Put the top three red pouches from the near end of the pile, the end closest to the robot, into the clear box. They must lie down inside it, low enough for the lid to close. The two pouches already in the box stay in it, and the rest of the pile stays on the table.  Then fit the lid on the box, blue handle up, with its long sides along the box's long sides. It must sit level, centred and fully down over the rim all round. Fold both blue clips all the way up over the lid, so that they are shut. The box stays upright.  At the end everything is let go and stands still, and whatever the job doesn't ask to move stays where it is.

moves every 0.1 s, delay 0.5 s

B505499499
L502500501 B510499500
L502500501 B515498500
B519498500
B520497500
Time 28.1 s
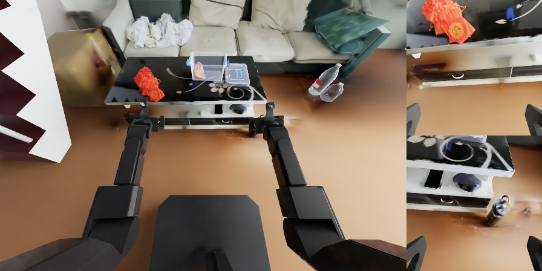C559 R573627351508554584599486499099e579603234 L436623354490552585598518501099e431602236

B521497500
B521497500
B521497500
B521497500
B520497500
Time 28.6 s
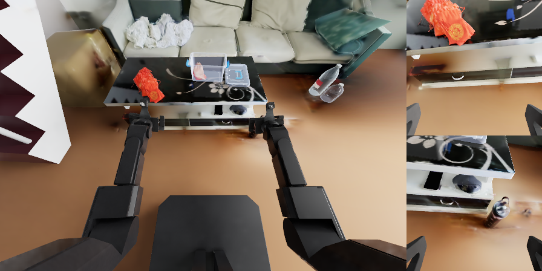C560 R572631351508554584599486500099e580607233 L435627352489552585598518501099e431606234

B520497501
B520496500
B520496500
B521496500
B521497500
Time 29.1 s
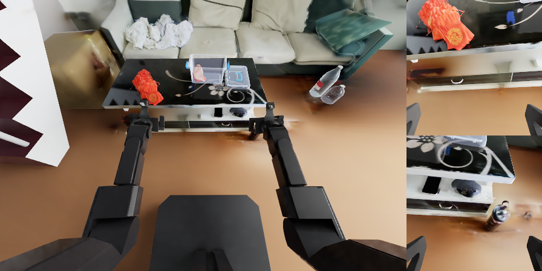C559 R573629351510554584599486497099e577605234 L436625356491552585598518499099e429604238

B521497501
B521497501
B521497500
B521497500
B521497500
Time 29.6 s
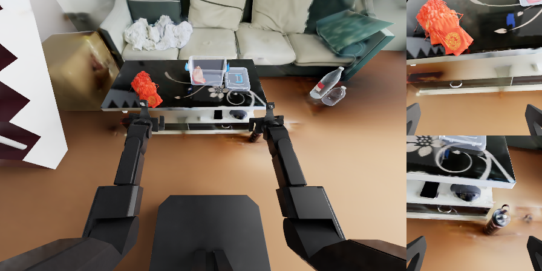C560 R572630353508554584599486500099e579606236 L435626354489552585598518502099e431605236

B521497500
B520497500
B520497500
B520496500
B521496500
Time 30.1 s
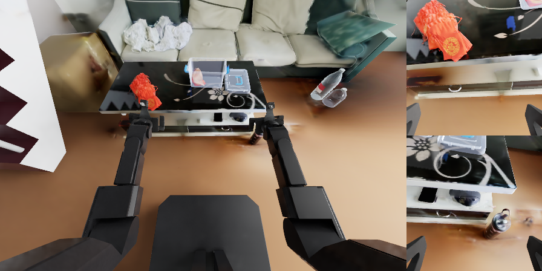C559 R571631353508554584599486499099e578607235 L434627354489552585598518501099e430606236

B521496501
B521497501
B521497500
B521497500
B521497500
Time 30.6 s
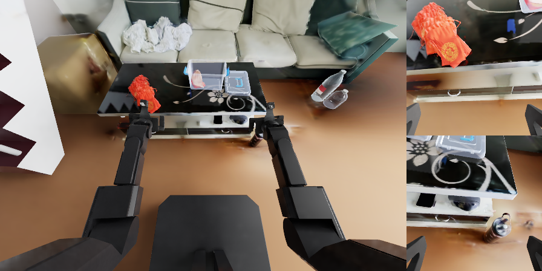C560 R572634355507554584599486500099e581610237 L435630355489552585598518502099e432609237

B521497500
B521497500
B520497500
B520497500
B520496501
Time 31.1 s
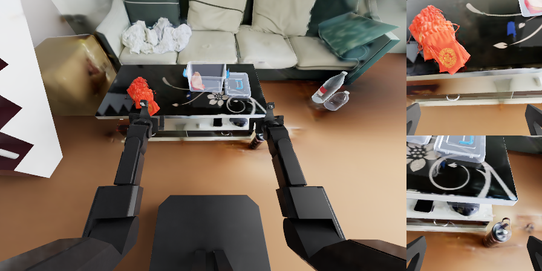C560 R575628346508554584599486500099e583604229 L438624347489552585598518502099e435603229

B520496500
B521496500
B521497500
B521497500
B521497500
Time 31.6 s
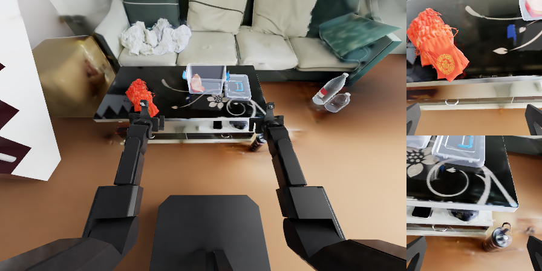C560 R572632351508554584599486500099e580608234 L435628352489552585598518502099e432607234

B521497501
B521497501
B521497500
B520497500
B520497500
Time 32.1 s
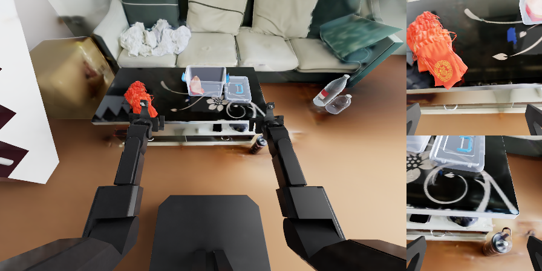C560 R573630347508554584599486500099e580605229 L436625348489552585598518501099e432605230

B520497500
B521496500
B521496500
B521496501
B521497501
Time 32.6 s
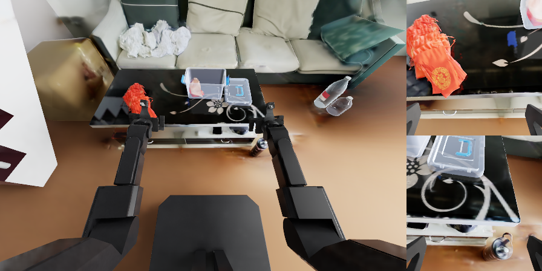C560 R570629352507554584599486501099e578605234 L433625352488552585598518503099e430604233

B521497500
B521497500
B521497500
B520497500
B520497501
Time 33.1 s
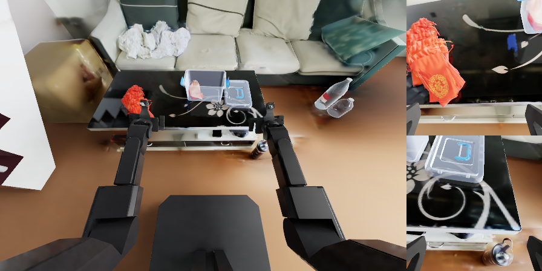C560 R571630352507554584599486500099e580606235 L435626353489552585598518502099e431605235

B520497501
B520497500
B521496500
B521496500
B521496500
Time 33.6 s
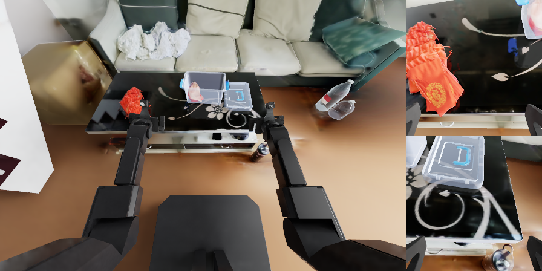C560 R571629352507554584599486500099e580605235 L434625353489552585598518502099e431604235

B521497500
B521497500
B521497501
B521497500
B520497500
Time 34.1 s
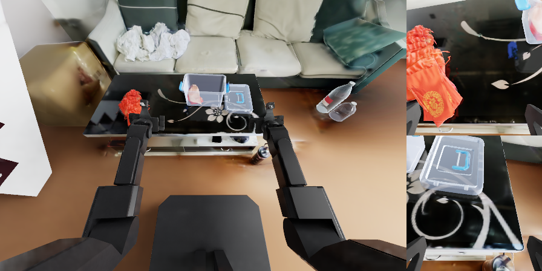C560 R573630352507554584599486500099e581606235 L436626352489552585598518502099e433605234

B520497500
B520497500
B520497500
B521496501
B521496500
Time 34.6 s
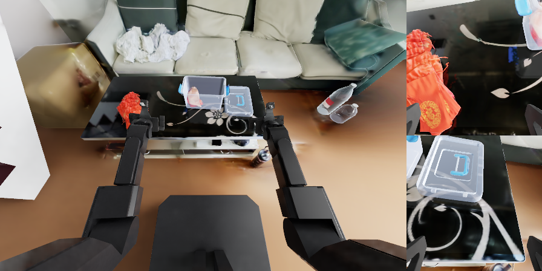C559 R572630352509554584599486499099e578606235 L435626355490552585598518501099e430605237

B521496500
B521497501
B521497501
B521497500
B521497500
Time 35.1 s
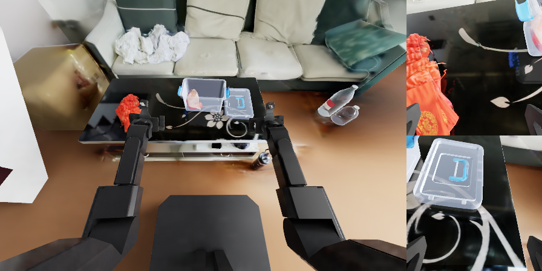C560 R569628356508554584599486499099e576603238 L432623357489552585598518501099e428603239

B521497500
B520497500
B520497501
B520497500
B521496500
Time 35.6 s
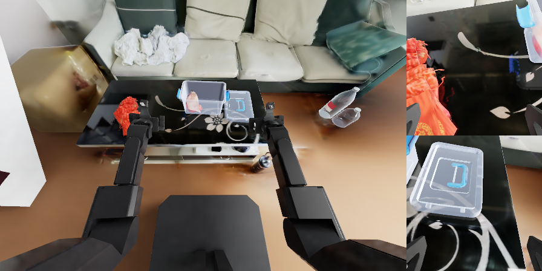C560 R572631352507554584599486500099e580607235 L435627353489552585598518502099e432606235

B521496500
B521496501
B521497500
B521497500
B521497500
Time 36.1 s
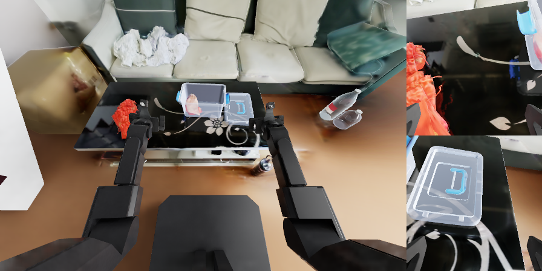C559 R570629353507554584599486501099e579605235 L433625352488552585598518503099e431604234

B521497500
B520497501
B520497501
B520497500
B520497500
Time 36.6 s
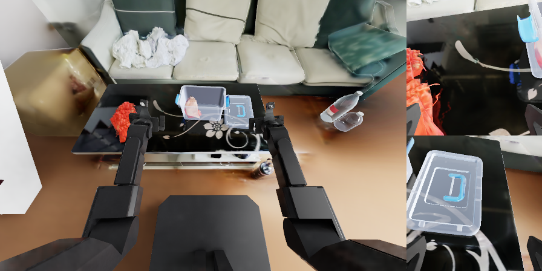C560 R573629350508554584599486500099e580605233 L436625351489552585598518502099e432604233

B521496500
B521496500
B521496500
B521497500
B521497501
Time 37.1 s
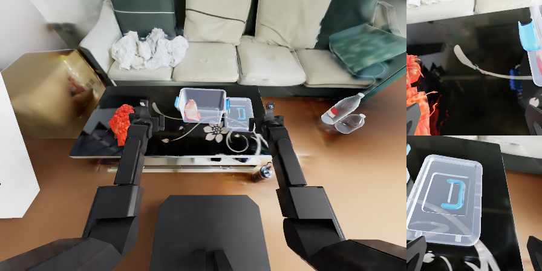C560 R573632350508554584599486499099e580608233 L436628352490552585598518501099e432607234

B521497501
B521497500
B521497500
B520497500
B520497500
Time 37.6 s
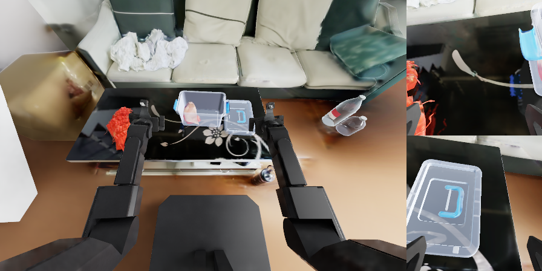C559 R569630355508554584599486500099e577605238 L432625356489552585598518502099e429605238

B520497500
B520496500
B521496500
B521496501
B521497501
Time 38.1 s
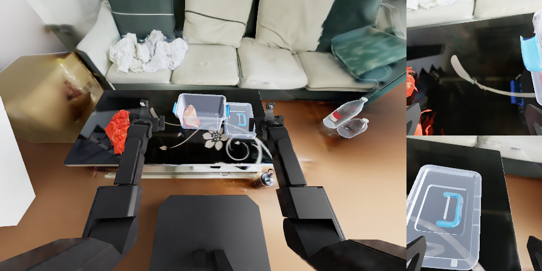C560 R573630353508554584599486499099e580606236 L436625355489552585598518501099e432605237

B521497500
B521497500
B521497500
B521497500
B521497500
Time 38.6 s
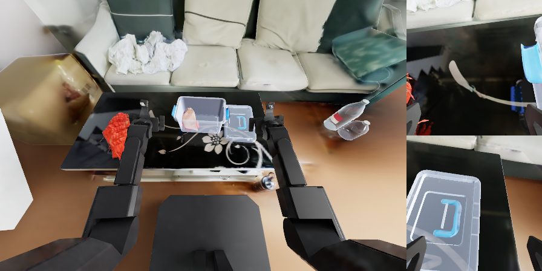C560 R572630351508554584599486500099e580606234 L436626352489552585598518502099e432605234

B520497500
B520497501
B520497501
B520496500
B521496500
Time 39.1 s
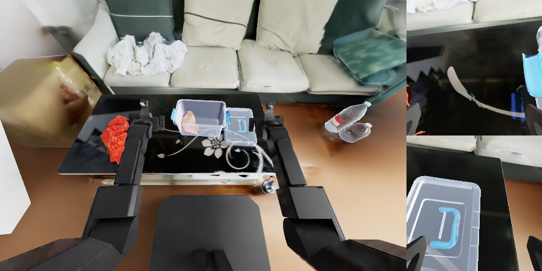C560 R571630353508554584599486500099e578606236 L434626354489552585598518502099e430605236

B521496500
B521497500
B521497500
B521497501
B521497501
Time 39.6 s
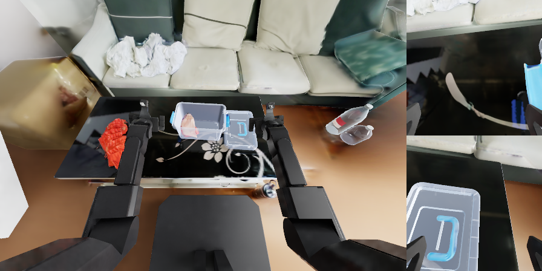C560 R574631349508554584599486500099e581607232 L437627350489552585598518502099e433606232

B521497500
B516497500
B511498500
B506498500
hold
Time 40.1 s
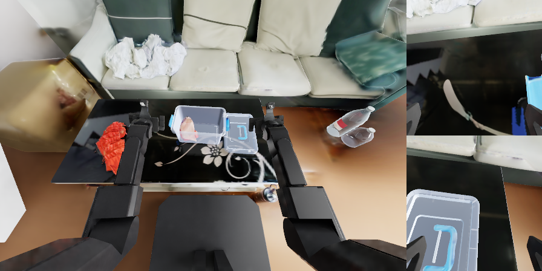C559 R574628352508554584599486500099e582603235 L437623353489552585598518502099e433603235

hold
hold
R496493498501495501500 L492502487497498497500
R492485495501490502500 L484505474494495495500
R494477494503488502500 L479505466494494494500
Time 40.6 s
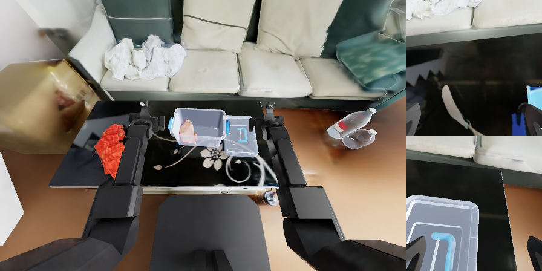C559 R572629352508554584599486500099e580605235 L435625353489552585598518502099e431604234

R500484494502492501500 L486504476496496497500
R498491492501492501500 L484500478496496498500
R492491491501489502500 L482500474495495496500
R495486489501488501500 L476502466494494495500
R498491492501493500500 L483504475496496497500
R497491493501493500500 L483500478497496498500
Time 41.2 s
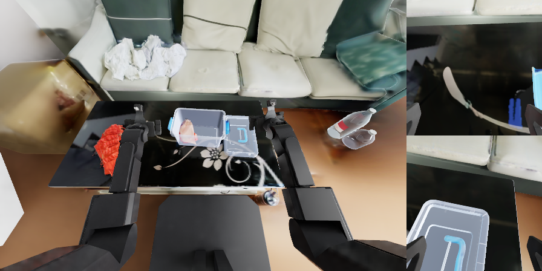C559 R569623352495552586599490512099e584604234 L431628345489560580599511506099e431605229

R492493490501489502500 L483500474495495495500
R494489490502487502500 L477503465493494495500
R499495492500493501500 L482502476496496498500
R496495493500493501500 L483500478496496498500
R491492492501489502500 L483501474495495495500
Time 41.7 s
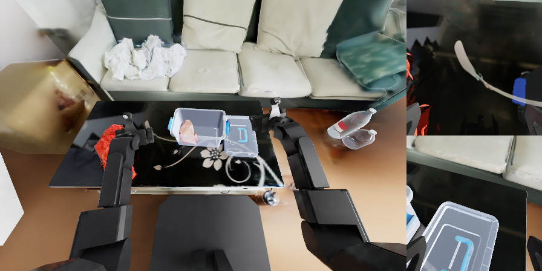C559 R565618349478550584596494529099e591601233 L424630333488568572599504513099e430604219

R493491492502487501500 L476503465494494495500
R498493496502492500500 L482503475495496498500
R496496496501492501500 L483501477496496498500
R491492495501489502500 L483500474495496496500
R495492496501488501500 L476503465493494496500
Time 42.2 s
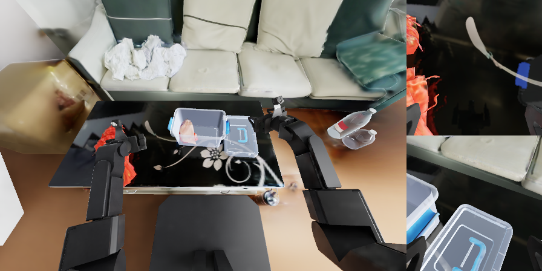C559 R561614346461547579589497545099e597599233 L417632320489576564598496521099e429603212

R500494501502493501500 L482502476495496498500
R499495501501493501500 L484501478496496498500
R494495497501489502500 L483501474495495496500
R495493498502488502500 L477504464492494495500
R500495501501494501500 L483502476495497498500
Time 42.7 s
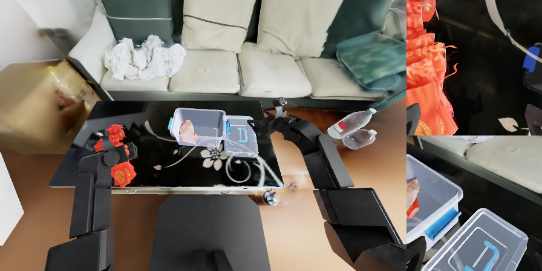C559 R557610342445543571579499562099e603595233 L408636306491584554595491530099e427601204

R498497500500493501500 L483501479496496498500
R493495496501489502500 L482504473494495496500
R496494499502489501500 L477507467492494496500
R500495501501494501500 L483505476495496498500
R499496500500493501500 L489513491497498499500
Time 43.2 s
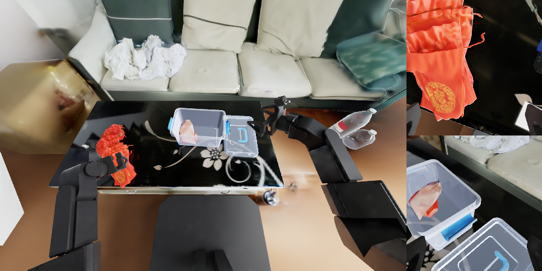C559 R554608340433539563569500573099e608592237 L401638294493589545592488538099e425598197

R496495497501491502500 L494520498
R498495501502492501500 L495522499497499498500
R499496501501494501500 L496517501
R499498501500495500500 L497512505
R501498502 L497506506
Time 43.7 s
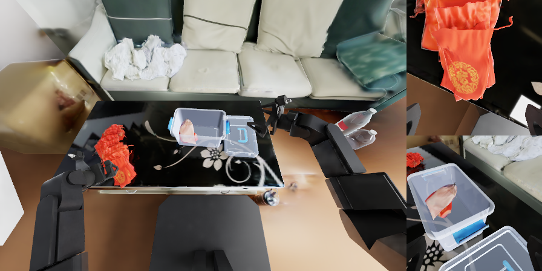C559 R550606336422535551555501583099e611589241 L395639286495592539588486545099e423595193

R500496502501496501500 L498503504
R498494499501493502500 L497500504
R498495500501493501500 L498500504
R499494500501493501500 L498499504
R498496500501493501500 L498499504
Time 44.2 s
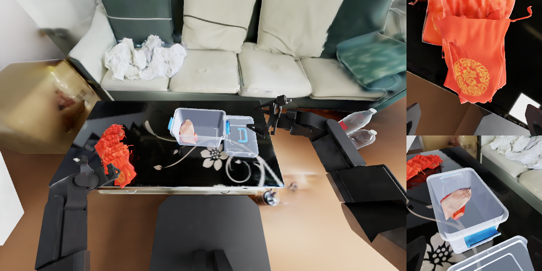C559 R548604336416533543546501589099e613587245 L394647285496593536587486547099e423595193

R501498502500496500500 L498499503
R502499504
R503500502
R503498502
R503498502
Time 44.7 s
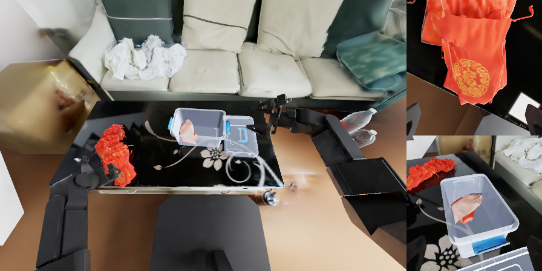C559 R545602333410529532534500594099e613585249 L394647285496593537587486546099e422596194

R502499502
R501499502
hold
hold
hold
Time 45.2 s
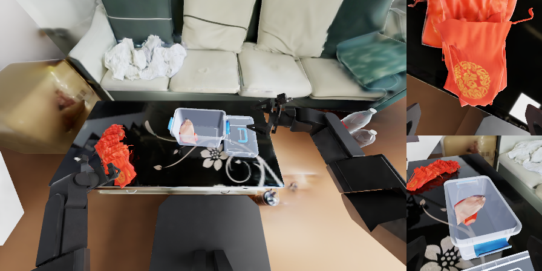C559 R546602333409529531533501594099e613584250 L393647286496593536587486546099e422596194

hold
L499509503
L498519507500500499500
L497526507
L496526506500499499500
L497526505
L499524504
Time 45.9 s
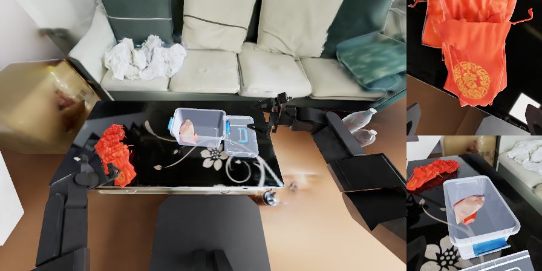C559 R546601334410529531533500594099e614584251 L393648286496593537588486546099e422596195

L499519504
L499515502
L498510500
L499508500
L498508501
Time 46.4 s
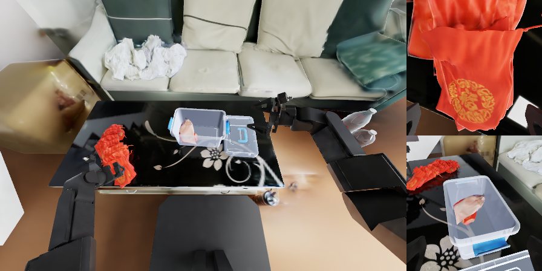C559 R546601334410529531533500594099e614584251 L393659291498592539587483546099e421597200

L498508501
L498508501
L499508501
L500509501
L500507500
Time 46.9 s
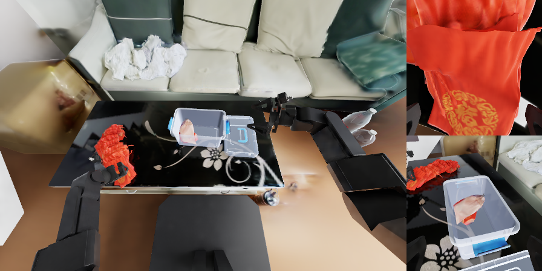C559 R546601334410529531533500594099e614584251 L393663293498592539587482547099e421598203

L500506499
L500505498
L500505498
L500505498
L500505498
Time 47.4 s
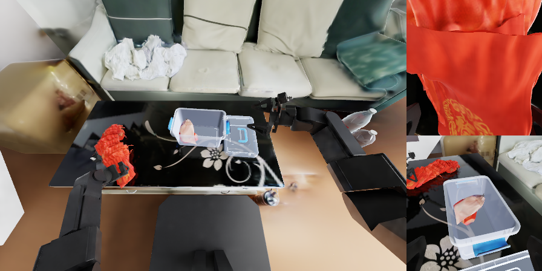C559 R546601334410529531533500594099e614584251 L392666294498592539587483546099e420598205

L500505498
L500505498
L500505498
L500505498
L500505498
L500505498
L500505498
L500505498
L500505498
L500505497
L500505498
L500505498
L500505497
L501490492
L501475485
L502462482
L501458479
L502456480
L502453481
L501473489
L501494496
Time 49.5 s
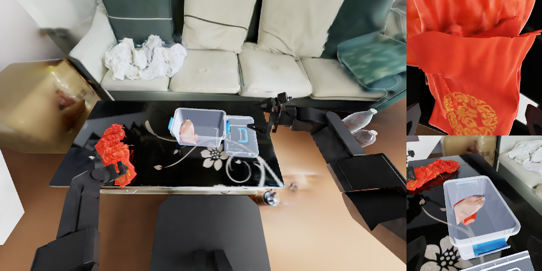C559 R546601334410529531533500594099e614584251 L392659291498593537587484546099e420597202

L502506499
L501510498
L502512497
L502511499
L502508501
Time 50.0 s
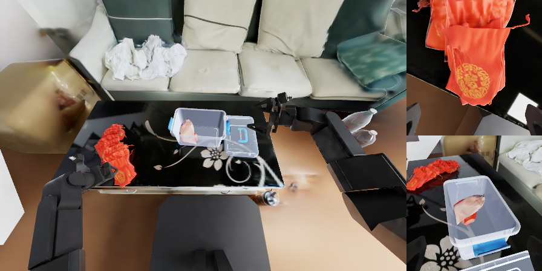C559 R546601334410529531533500594099e614584251 L392644286497592539588484545099e421595194

L502506500
L502504499
L501502498
L501502498
L501502498
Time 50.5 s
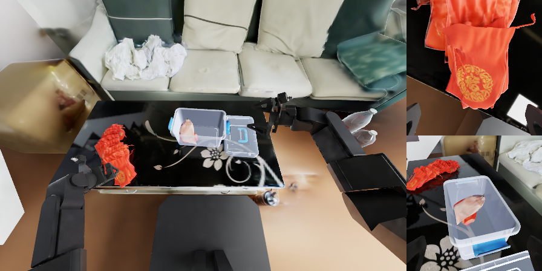C559 R546601334410529531533500594099e614584251 L392647286497592538587484546099e421595194

L502502499
L502502499
L502502499
hold
hold
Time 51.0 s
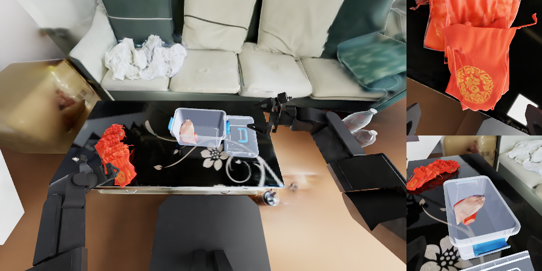C559 R546601334410529531533500594099e614584251 L392648286497592538587484546099e421595195

hold
L500509503499501500500
L500516506
L500519506499502499500
L499511503
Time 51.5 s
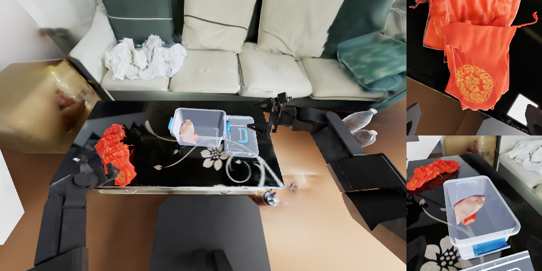C559 R546601334410529531533500594099e614584251 L392648286497593538587484546099e421595195

L498509501
L498507504
L498507505
L497506504
L497506502
L497506503499502501500
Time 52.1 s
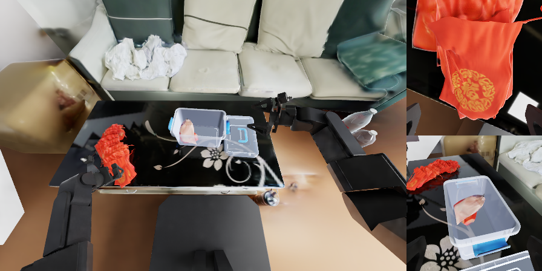C559 R546601334410529531533500594099e614584251 L393655288498593537588484545099e421596198

L498506503
L496503503
L494499502
L494498501
L494497501
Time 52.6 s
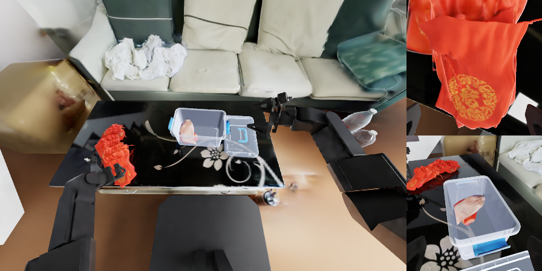C559 R546601334410529531533500594099e614584251 L393659289499593537588483544099e421597200

L494496502
L495497501
L498498501
hold
hold
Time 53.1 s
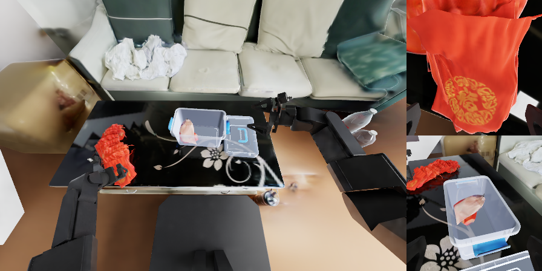C559 R546601334410529531533500594099e614584251 L394661290499593537588483544099e421597201

L498504504
L497509506501500500500
L497508504
L499509500
L499509500
L500509502
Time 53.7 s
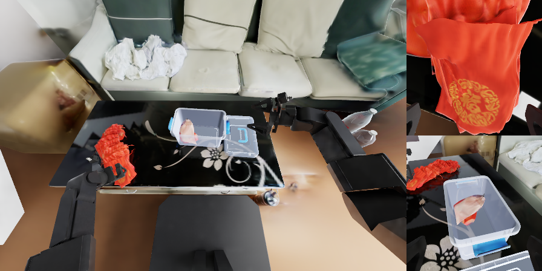C559 R546601334410529531533500594099e614584251 L392660290499593537589484543099e420597201

L499508503
L499508502
L499509501
L499507500
L500504500
